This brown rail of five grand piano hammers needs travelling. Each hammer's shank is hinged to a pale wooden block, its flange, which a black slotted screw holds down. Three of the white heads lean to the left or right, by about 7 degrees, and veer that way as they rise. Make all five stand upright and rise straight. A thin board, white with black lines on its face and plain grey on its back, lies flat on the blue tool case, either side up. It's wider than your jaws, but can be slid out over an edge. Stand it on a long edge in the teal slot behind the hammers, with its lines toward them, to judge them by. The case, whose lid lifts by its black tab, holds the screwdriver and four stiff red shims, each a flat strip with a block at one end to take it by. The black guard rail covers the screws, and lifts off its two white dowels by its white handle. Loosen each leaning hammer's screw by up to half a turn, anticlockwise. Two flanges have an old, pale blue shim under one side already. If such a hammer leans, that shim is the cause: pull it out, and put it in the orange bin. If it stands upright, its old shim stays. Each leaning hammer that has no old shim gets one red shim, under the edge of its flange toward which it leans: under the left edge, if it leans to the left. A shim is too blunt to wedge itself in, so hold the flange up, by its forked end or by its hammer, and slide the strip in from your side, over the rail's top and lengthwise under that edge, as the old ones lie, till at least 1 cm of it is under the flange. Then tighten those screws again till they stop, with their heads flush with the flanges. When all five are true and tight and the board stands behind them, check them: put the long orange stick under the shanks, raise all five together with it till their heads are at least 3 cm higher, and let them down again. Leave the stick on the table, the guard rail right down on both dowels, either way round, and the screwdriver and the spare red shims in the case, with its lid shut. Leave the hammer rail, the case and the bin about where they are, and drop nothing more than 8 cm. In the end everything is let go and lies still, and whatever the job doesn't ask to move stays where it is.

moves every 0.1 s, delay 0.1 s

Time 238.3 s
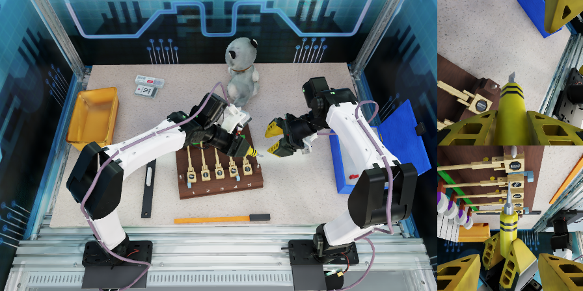C560 R534688363429570496505500400044 L521696362576566501549444433021

hold
hold
R505502499503498497483 L498500499501500503490
R509504498505496494483 L496500499502501507490
R516509496509493489490 L492502497503502514490
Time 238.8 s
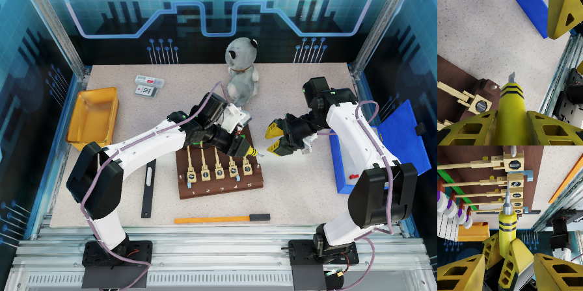C560 R534688363429570496506500400032 L521695362576565501549445432021

R522513495513491484500 L488508495503502521490
R527515494515489481500 L483518492503503526490
R530516492516487479500 L479529490501503530490
R532520490514486478500 L474534490501504533490
R533524489513485477500 L473532490501504534490
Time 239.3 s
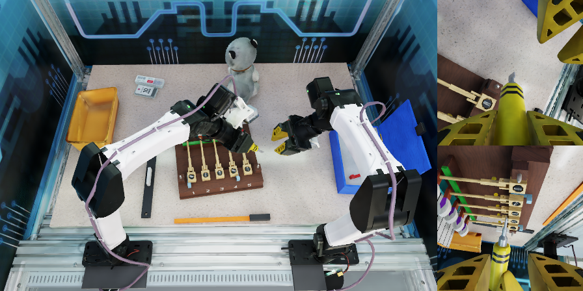C560 R540690362439580501518515403027 L521690362566575504552459425021

R534525488512485476500 L472529490502505534490
R535524489512485476500 L471526490502506533490
R534523490512485476500 L470526490502507534490
R534522492511485476500 L468526490502508534490
R534522493510485476500 L468526490502509535490
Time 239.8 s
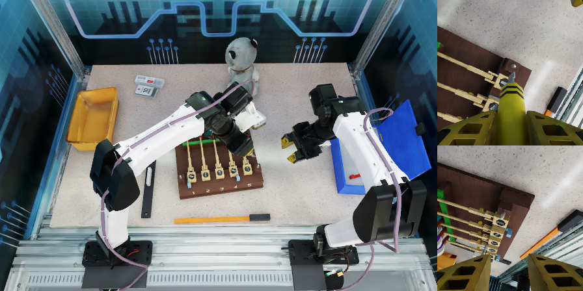C560 R549696358458591504539523411027 L518692361543590506554480418021

R534521495511484475500 L466526489501510535490
R535521495511483475500 L468525489500508532490
R535520497511482474500 L469526489499507529490
R535519499511482474500 L472526490498504524490
R533518500510483475500 L476526492498502520490
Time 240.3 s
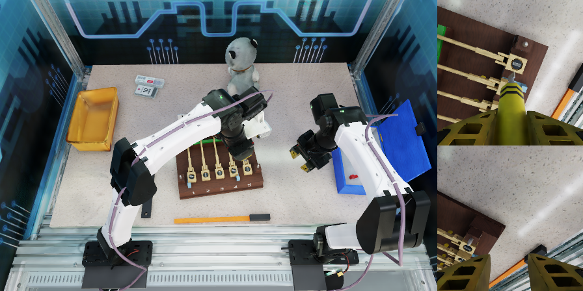C560 R559701354478597506560518422027 L516696360522597507547496412021

R526514502508487479500 L478523494498500516490
R524512504508488481500 L481520494498500514490
R522511504507490483500 L481519494497500513490
R521511503507490484500 L481519493497500513490
R519509503506491485500 L481519493497500513490
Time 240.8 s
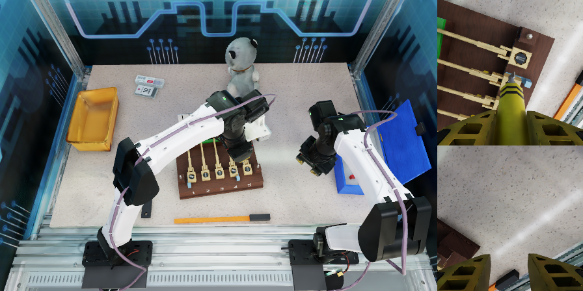C560 R566706353494599509573511433027 L515697359517598507546498411021

R516507505506493487500 L481519493496500513490
R516507505506494487500 L483518493496500512490
R516507504506494487500 L486515494496500510490
R516507503506494486500 L491508495498500506490
R514506504506494488500 L495501497
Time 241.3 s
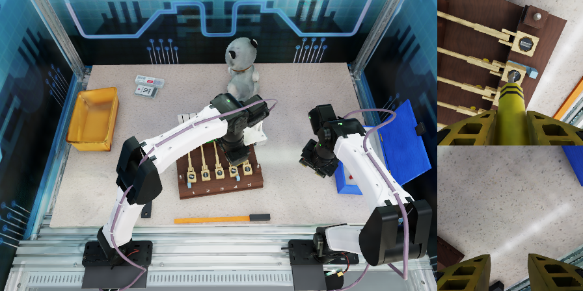C560 R570707352502599511579505439027 L511702358507600505546501411021

R512505505505496490500 L498498499
R510504505505498492500 L500497500
R509504505505499493500 L501497501
R509504505504499493500 L501497501
R508503505504499493500 L501497500
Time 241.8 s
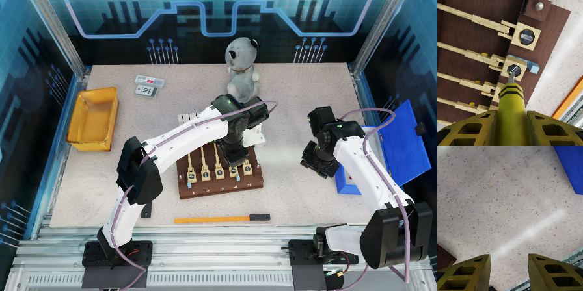C560 R571708352505599513582503442027 L510702357505600504546501411021

R507502505504500494500 L501497501
R505501504503500496500 L501497501
R504500502502500497500 L501497501
R502500501 L501497501
L501497501
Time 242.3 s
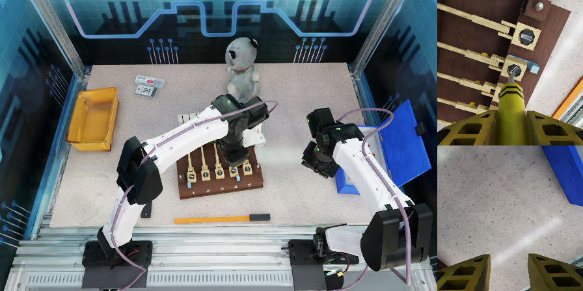C560 R573709353511598516582501443027 L510702357505600504546501411021

L501497500
L501497500
L501497500
L501500500
L501503499
L501506498
L502507498
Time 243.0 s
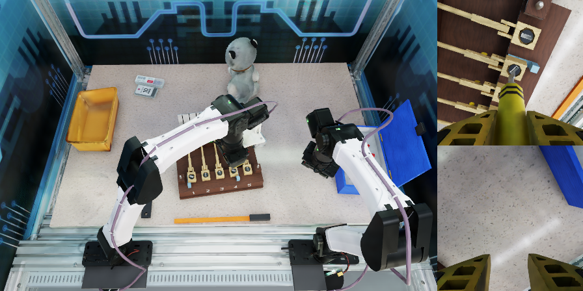C560 R573709353511598517582500443027 L509703357505600504546501411021

L504502500
L505497501502500497490
L504497500502500497490
L504498500502500497490
L504498500502500497490
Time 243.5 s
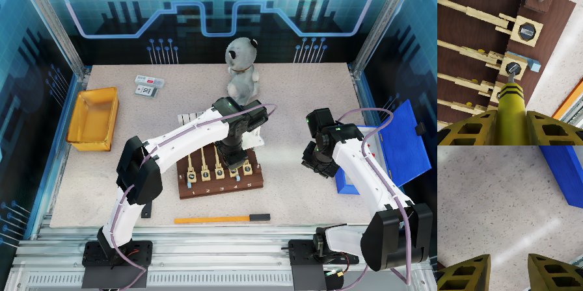C560 R573709353511598517582500443027 L509705357503600503546501411021

L504497500502499497490
L505497500
L504498500
L502498500
L499498500
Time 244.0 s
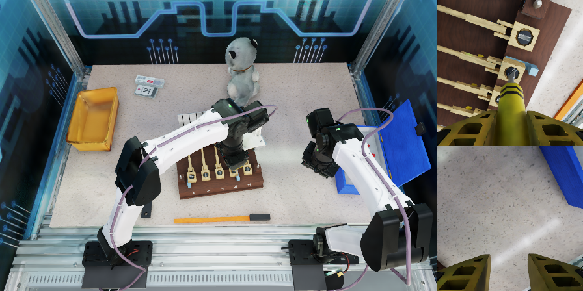C560 R573709353511598517582500443027 L510705357505600504545501411021

L499498500
L499498500
hold
hold
hold
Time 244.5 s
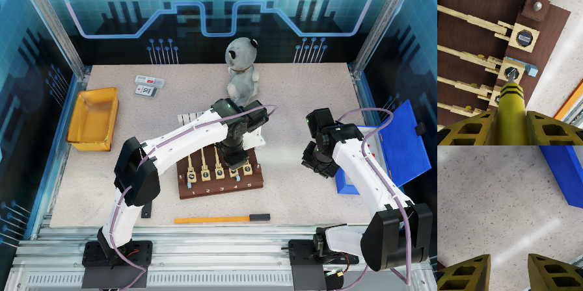C560 R573709353511598517582500443027 L510704357506600505546501411021

L501501501
L502501501
L502502501
L502503502
L502506502
L502508501
L501508501
L501507500
L501505501
L501505501
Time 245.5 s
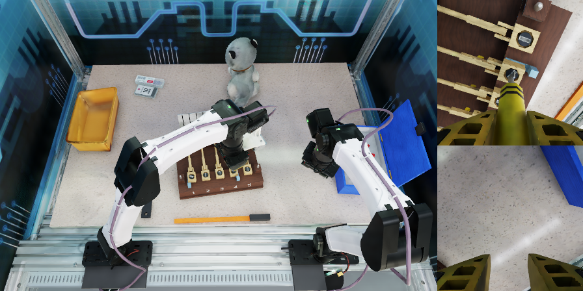C560 R573709353511598517582501443027 L510705357506600505547501412021

L501505500
L501505500
L501505500
L501504500
L501503500
L501503500
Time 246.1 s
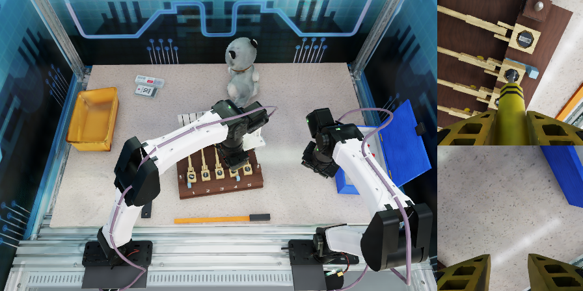C560 R573709353511598517582501443027 L510706357506600505547501412021

L501503500
L501504500500505501490
L501504500500509501490
L501504501499500501490
L500504501498491500490
L500504501499494500490
L500504501500500501490
L500504501
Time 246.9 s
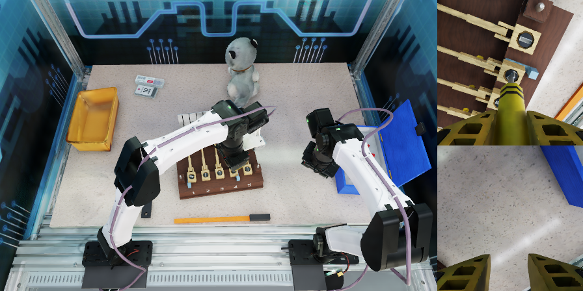C560 R573709353511598517582501443027 L510706357506600505548501413021

L500503501
L500503501
L500503501
L501503501
L500503501
L501503501
L500503501
L500503501499491500490
L500503500498481500490
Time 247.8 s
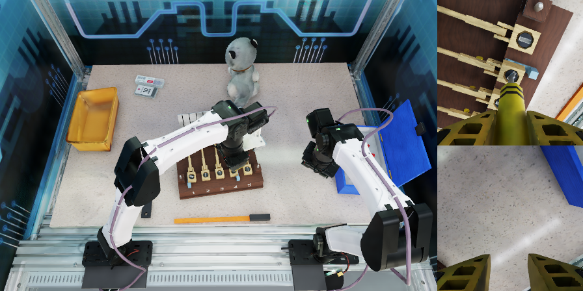C560 R573709353511598517582501443027 L510706357506600505547501412021

L500503500496461499490
L500503501495445498490
L500503501494433497490
L500503501493428497490
L500503501493425496490
